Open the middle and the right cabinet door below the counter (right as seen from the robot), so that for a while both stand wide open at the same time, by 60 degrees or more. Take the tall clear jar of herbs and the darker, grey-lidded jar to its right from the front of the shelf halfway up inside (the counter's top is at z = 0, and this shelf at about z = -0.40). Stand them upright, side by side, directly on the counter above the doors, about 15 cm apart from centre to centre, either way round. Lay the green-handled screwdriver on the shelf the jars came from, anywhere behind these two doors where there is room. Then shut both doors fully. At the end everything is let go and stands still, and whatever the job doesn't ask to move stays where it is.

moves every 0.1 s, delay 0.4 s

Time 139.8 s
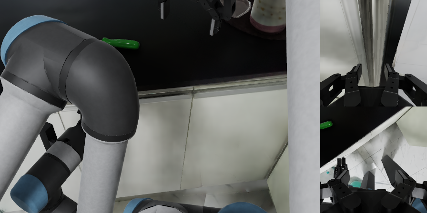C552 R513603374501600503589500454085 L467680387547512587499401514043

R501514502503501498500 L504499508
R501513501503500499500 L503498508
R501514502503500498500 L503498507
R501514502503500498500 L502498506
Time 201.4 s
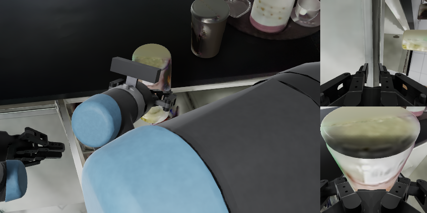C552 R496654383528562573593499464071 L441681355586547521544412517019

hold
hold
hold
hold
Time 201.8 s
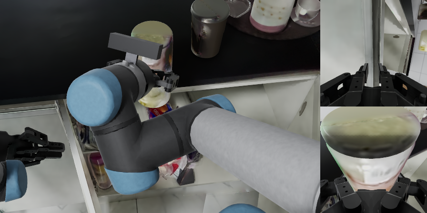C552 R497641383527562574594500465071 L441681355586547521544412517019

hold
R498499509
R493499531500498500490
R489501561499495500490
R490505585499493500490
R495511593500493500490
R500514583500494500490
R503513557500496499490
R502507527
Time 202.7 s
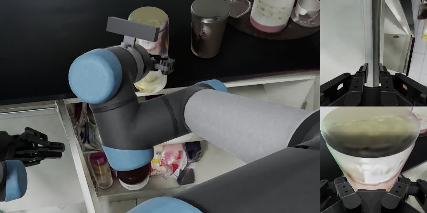C552 R494641397524562575595500469071 L441681355586547521544412517019

R501504507
hold
hold
R500502499
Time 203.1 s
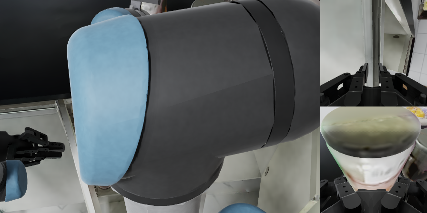C552 R494644424519562576597500475071 L441681355586547521544412517019

R500502499
hold
R500505500
R500508500
R500510500
R500510499
R500508499
R500507499
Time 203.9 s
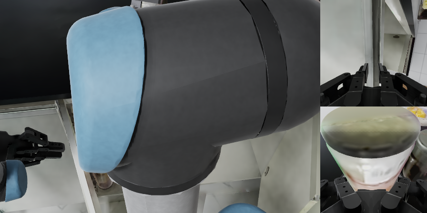C552 R495645425520562576597500475071 L441681355586547521544412517019

R500505499500500500515
R500504499500500500515
R500502499500500500515
R500502499500500500509
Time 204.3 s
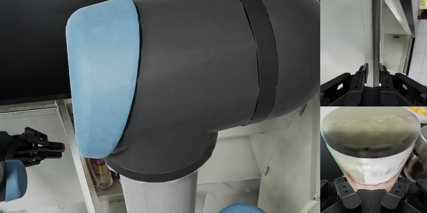C552 R495648425520562576597500475071 L441681355586547521544412517019

R498495492
R496489485
R494479475
R494474471
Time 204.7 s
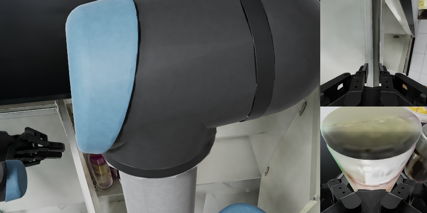C552 R495649425519561577597500475085 L441681355586547521544412517019

R493468465
R493467463499500501500
R501467462495502502460
R509467462491504503460
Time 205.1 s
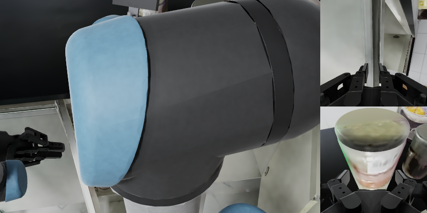C552 R493645419519562576597500476085 L441681355586547521544412517019

R509478476493504502460
R503489489497502501460
R500499500500500500473
R500498500500500500484
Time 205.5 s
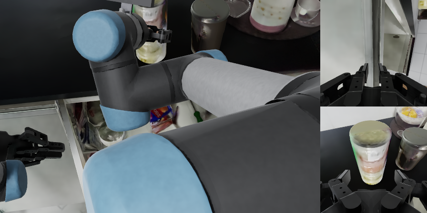C552 R492633406520565574597500474075 L441681355586547521544412517019

R500498500
R500498500
hold
hold
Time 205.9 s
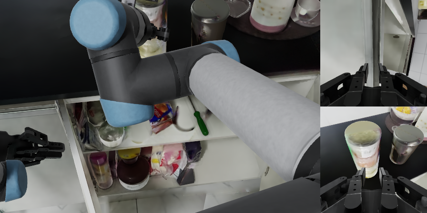C552 R493630402520569570596500472026 L441681355586547521544412517019

hold
R502500501
R510503503499501499500
R522507506497503499500
R536512507494506498500
R548517508492508498500
R558521506491509497500
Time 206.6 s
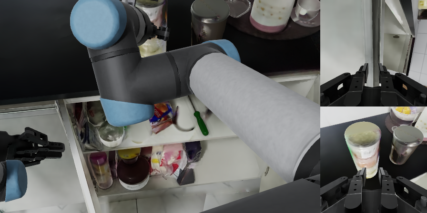C552 R494630402521569570596500472025 L441681355586547521544412517019

R567524504489510498500
R575526499488511498500
R580528493487513500500
R584530486486513501500
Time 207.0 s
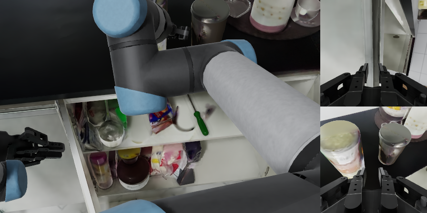C552 R505633404526572564594496466025 L441681355586547521544412517019

R585531478485514503500
R585531470486514504500
R581531462487515506500
R577531456488515508500
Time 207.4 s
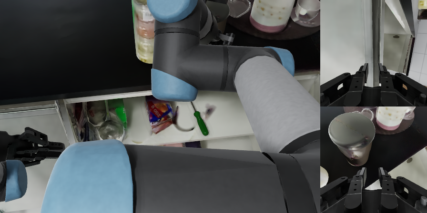C552 R535643404536580547587488453025 L441681355586547521544412517019

R570530451488515510500
R564528446490515511500
R555526444492515512500
R548525443494515512500
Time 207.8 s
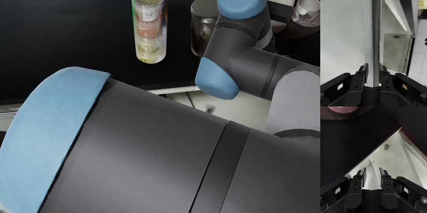C552 R565653392538589525578484440025 L441681355586547521544412517019

R539523444496514512500
R532521446497513512500
R525519449499513511500
R519517454500512510500
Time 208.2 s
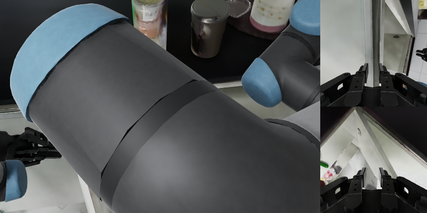C552 R588663373528596508567486427025 L441681355586547521544412517019

R514514459501510509500
R509511466501508508500
R506509473501507506500
R503508481501506505500
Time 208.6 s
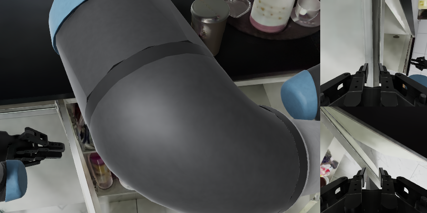C552 R600670353515599502556493417025 L441681355586547521544412517019

R501505488501503503500
R500503495
R499502499
R499502500
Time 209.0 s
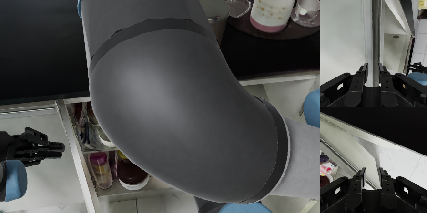C552 R604674341507600502547499412025 L441681355586547521544412517019

hold
hold
R500507500 L499506500500500501516
R501512499 L498511500499500502516
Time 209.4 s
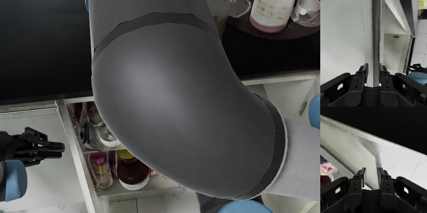C552 R604674339505600503545500411025 L441681355586547521544412517019

R501516499 L497515500499500503515
R502516499 L496515501
R502516499 L496515501499500502500
R502516499 L496515501499500502500
R501516499 L497515500499500503500
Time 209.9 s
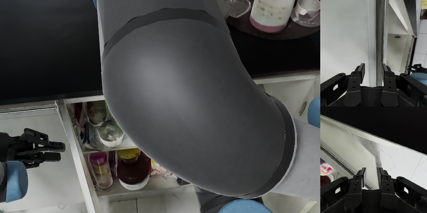C552 R604677339505600503545500411025 L440684355585549521546413518033

R501517499 L497516500
R498511504500499500500 L502510501499499502500
R495505510500497500500 L507505502499498501500
R495500509 L507501502
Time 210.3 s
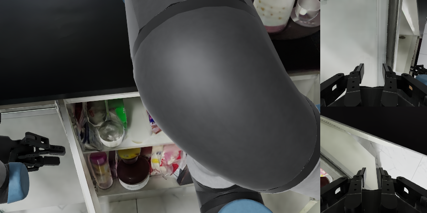C552 R605682339505600503545500411025 L439689355583551520548414519035

R495500509500497500500 L507501502499498499500
R494500510500497500500 L509501502498498499500
R492500515500495500500 L512501503498497499500
R493500515500495500500 L512501503498497499500
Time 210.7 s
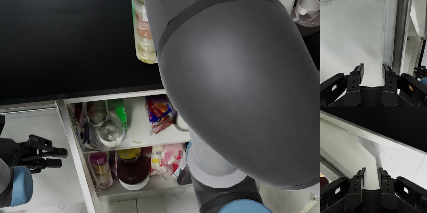C552 R604686341505600503547500412025 L440692356582553521550416520035

R496500510500497500500 L507501501
R496500509500497500500 L508501501499498500500
R495499511500496500500 L509501502499497500500
R493499515500494500500 L512501503498496499500
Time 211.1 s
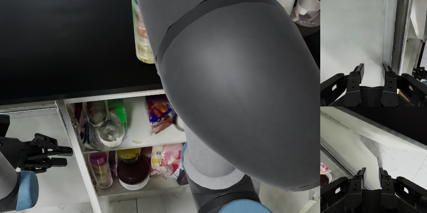C552 R601686345504600503551500414025 L443692357582553523548415523035

R493499515500495500500 L511501503497495498500
R495500509500497500500 L507501502498497499500
R496500510500496500500 L507501502498497499500
R495500511500495500500 L508501503498497499500
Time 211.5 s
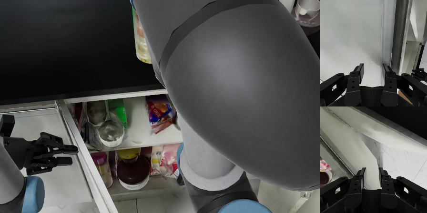C552 R599686349504600503556500417025 L446692358581552525547415526035

R494500516500493500500 L512500504498495499500
R494500516500493499500 L511500505498494499500
R497500511500495499500 L507501503499496499500
R496499510500495500500 L507501503498496499500
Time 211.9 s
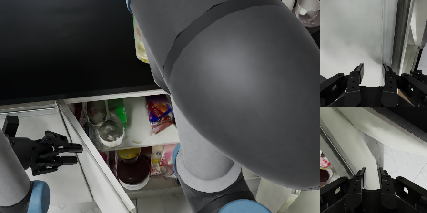C552 R597686352504600503559500419025 L448692358581552527544415529035

R496499511500494500500 L508501504498496499500
R493499515500492500500 L511500506498495498500
R493500515500492500500 L510501506498495498500
R492500515500491500500 L510501507499495498500
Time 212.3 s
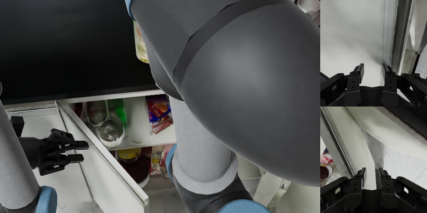C552 R595686357504600504566500425025 L452692360580551531541415534035

R492500515501491499500 L510501508498494499500
R490500514503490498500 L510501508499494499500
R490500513504490497500 L509501508499493499500
R493501508503493498500 L506501505500496499500
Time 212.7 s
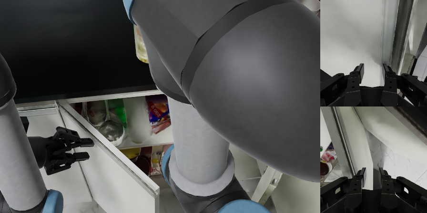C552 R593686362503600504572500431025 L456691362579550535537415539035

R493501509503493497500 L506501505499495499500
R492501510504491497500 L507500506499495499500
R489501513506487496500 L508500509499492499500
R490501514506487497500 L508500509500492500500
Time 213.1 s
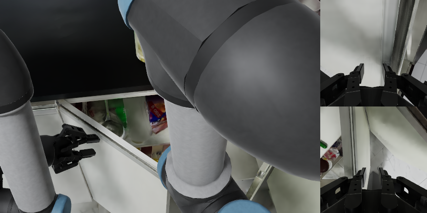C552 R589686367505600508580500440025 L459692365577550541532415542035

R491501515506487497500 L508501509500492500500
R491501515506488497500 L508501509499492499500
R494501509504492498500 L505501505499495499500
R494501510504492499500 L505501506499495499500
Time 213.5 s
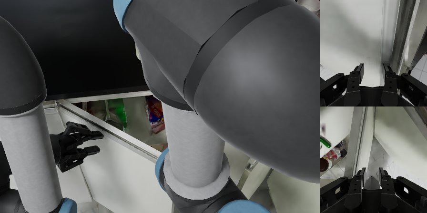C552 R587686370508599513585500448025 L461691367575549545528415545035

R495502512504491499500 L505501507500495500500
R495502510504492499500 L505501506500495500500
R494502510504496499500 L504501506500495500500
R493501511505499499500 L505501507499494499500
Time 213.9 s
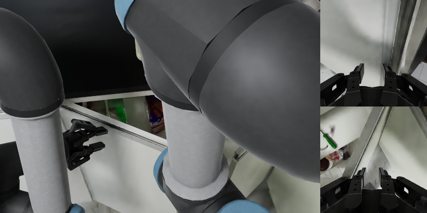C552 R584686375509597521592500461025 L463691370570549552523415548035

R492501515506500498500 L506501510499493499500
R492501515507500498500 L506501510500492499500
R491502515507500498500 L505501511500492499500
R491502515507500498500 L505501511500492499500
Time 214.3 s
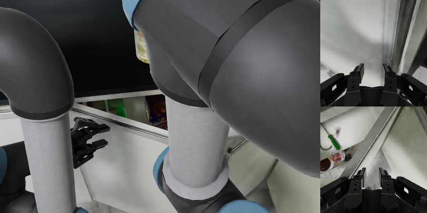C552 R583687379509596527595500469025 L465691373567549557520415550035

R493502509504500499500 L504500507500495500500
R494501509504500499500 L504500507500495500500
R493501511505500499500 L504500508500494499500
R491502515507500498500 L504500511500492499500
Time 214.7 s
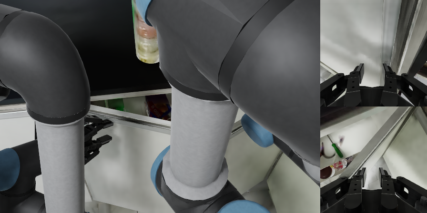C552 R580687385512593535595500469025 L467692376561548563513415552035

R491502515507500498500 L504500511500492499500
R492502514507500498500 L504500512500493499500
R492502515507500498500 L504500512500493499500
R494502509504500499500 L502500508500495499500
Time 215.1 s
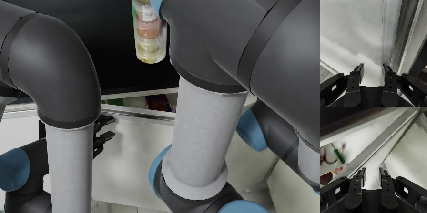C552 R578687389514590541595500469025 L468692379557548567509415553035

R494502510504500499500 L502500507500495499500
R493501511505500499500 L502499509500494499500
R492501514506500499500 L502500511500493499500
R493501512505500499500 L502500510500493500500
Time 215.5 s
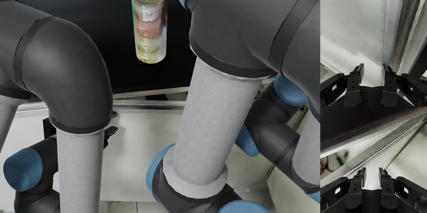C552 R576688394516586549595500469025 L469692383551547572503415553035

R495501509504500499500 L502500508500495500500
R496501508503500499500 L502500507500496500500
R497501506502500499500 L501499505
R497501505502500499500 L501499504500498499500
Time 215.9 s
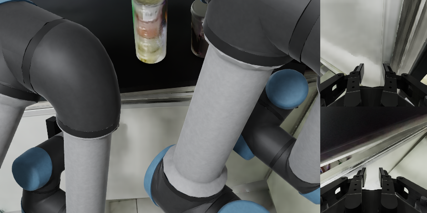C552 R573688398518582554595500469025 L470692387546547576498415553035

R498501503 L501499503
R498501503 L500499503500498500500
R499501502 L500500502
hold
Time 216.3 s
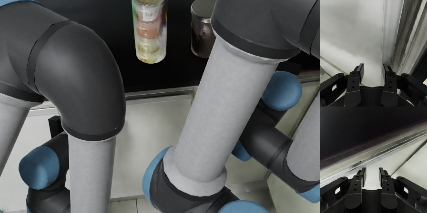C552 R572688401519580557595500469025 L470692389542547578496416553035

hold
hold
R502494494 L497494494
R505489487 L494488487
